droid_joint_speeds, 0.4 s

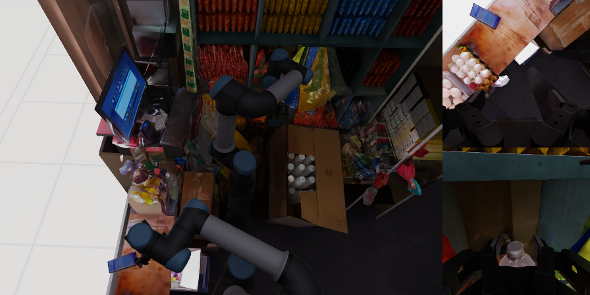R joints -305 -85 100 -2 69 175, -168 -874 687, -22 -95 -21, -97 22 0, 44. L joints -203 -116 115 -90 -90 17, 337 237 658, 2 -1 -100, -65 -76 -1, 85. Camera 77 434 1805, 3 -51 -86, -100 -7 0

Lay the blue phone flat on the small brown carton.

[0.00, 0.00, 0.00, 0.00, 0.00, 0.00, 0.48, 0.00, 0.00, 0.00, 0.00, 0.00, 0.00, 0.00]
